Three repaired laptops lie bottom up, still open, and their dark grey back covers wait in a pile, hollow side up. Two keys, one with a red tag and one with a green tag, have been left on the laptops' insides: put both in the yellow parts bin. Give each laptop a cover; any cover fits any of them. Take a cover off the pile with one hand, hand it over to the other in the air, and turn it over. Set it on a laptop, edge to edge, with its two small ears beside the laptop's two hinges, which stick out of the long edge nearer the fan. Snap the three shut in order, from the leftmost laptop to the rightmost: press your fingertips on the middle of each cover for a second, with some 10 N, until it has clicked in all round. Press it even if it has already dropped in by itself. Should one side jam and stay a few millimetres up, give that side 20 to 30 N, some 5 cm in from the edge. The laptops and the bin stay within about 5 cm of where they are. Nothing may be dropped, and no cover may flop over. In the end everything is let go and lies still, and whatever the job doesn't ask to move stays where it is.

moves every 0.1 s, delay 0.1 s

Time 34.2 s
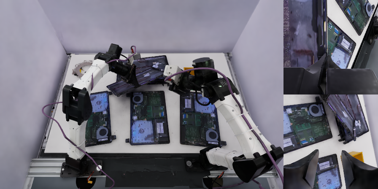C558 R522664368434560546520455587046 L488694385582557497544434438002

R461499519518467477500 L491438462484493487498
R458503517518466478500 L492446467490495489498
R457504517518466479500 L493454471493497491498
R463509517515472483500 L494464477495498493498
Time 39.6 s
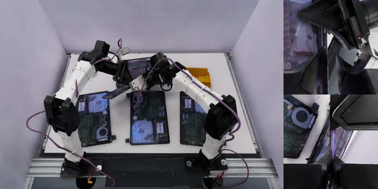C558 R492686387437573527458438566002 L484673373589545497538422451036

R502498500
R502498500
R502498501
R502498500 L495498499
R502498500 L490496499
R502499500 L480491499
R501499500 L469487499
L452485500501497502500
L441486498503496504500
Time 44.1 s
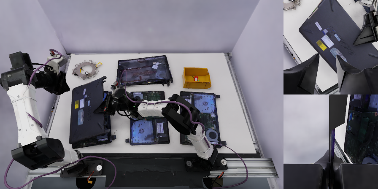C558 R430707355407531519533594505002 L408664365538571559585499447036

R497514499
R498509499
hold
R498494501
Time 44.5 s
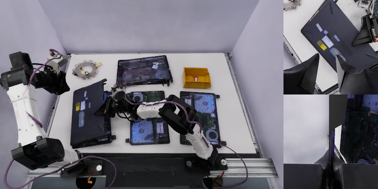C558 R430712355408533519534594504002 L408664365538571559585499447036

R499494502
R500496501
R500497500
R500498500
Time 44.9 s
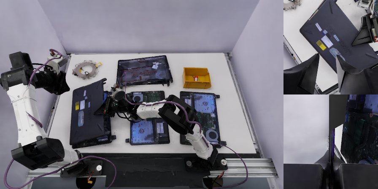C558 R429711355407532520533594505002 L408664365538571559585499447036

R500498500
R500497500
R500498500
R500498500
R499501499
R499504498
R499507497
R499509497
R498515495
R499520495
R500524495
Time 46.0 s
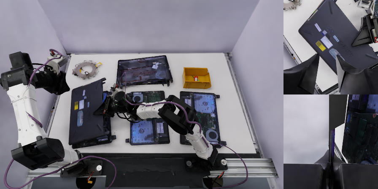C558 R428711354407529520531595507002 L408664365538571559585499447036

R501523496
R501520497499499499499
R500517497
R500515497
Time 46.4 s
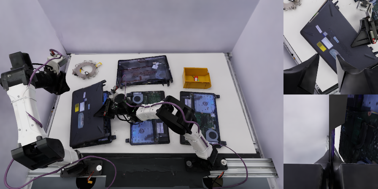C558 R428714354407530520532595506002 L408664365538571559585499447036

R500518496
R500519495
R501518495
R501516495
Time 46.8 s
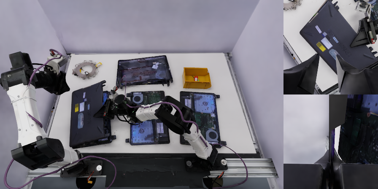C558 R428716353406529520531595507002 L408664365538571559585499447036

R502514496
R501511497
R501511497
R501512497
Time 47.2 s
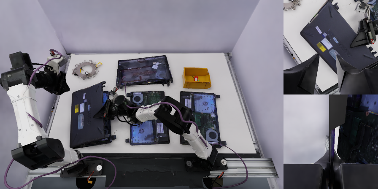C558 R428717353406529520531595507002 L408664365538571559585498447036

R502511497
R501509498
R501504499
hold
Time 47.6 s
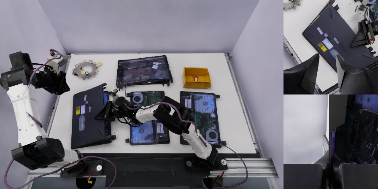C558 R429720352407531519533594506002 L408664365538571559585498447036

R500497501
R500498501
R500498501
R500498501
R500498501
R500498501
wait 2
R500498500
R500498500500500500540 L501500500500500500464
R500498500500500500540 L501500500500500500464
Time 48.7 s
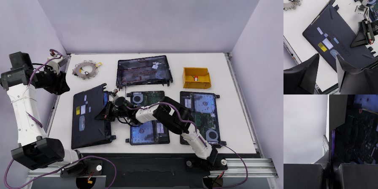C558 R428720352407531519532594506023 L408664365538571559585498447012

R500499500500500500540 L501500500500500500477
R500500500500500500540
R500500500499500499540
R500501500499500499538
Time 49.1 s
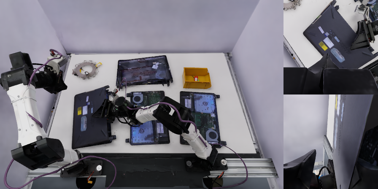C558 R428719352407530519532595506082 L409664365538571559585498447000

R500501500499500499517
R500501500500500499509
hold
hold
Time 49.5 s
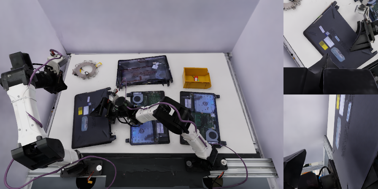C558 R428719352407530519532595506094 L409664365538572558585498447000

hold
R501504500499500498500
R502507499499500497500
R503509499498500497500
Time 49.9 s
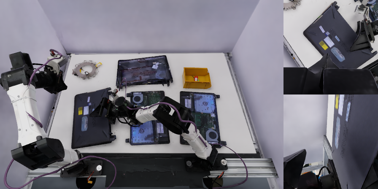C558 R429720352407531519533594505094 L409664365538572558585498447000

R503511499498500496500
R503511499499500497500
R503512499499500497500
R506510499499500496500
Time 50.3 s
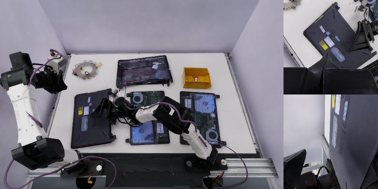C558 R429721352408533519535594504094 L409664365538572558585498447000

R510510499500500494500
R517509498500500491500
R522506498501500490500
R529505498502500488500
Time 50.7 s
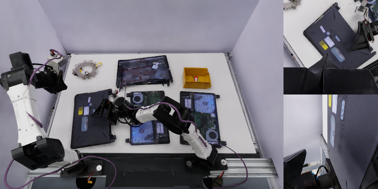C558 R431723351409537518538592503094 L409664365538572558585498447000

R532505499503500487500
R536504500503500488500
R539502502503500489500
R538492502506499491500
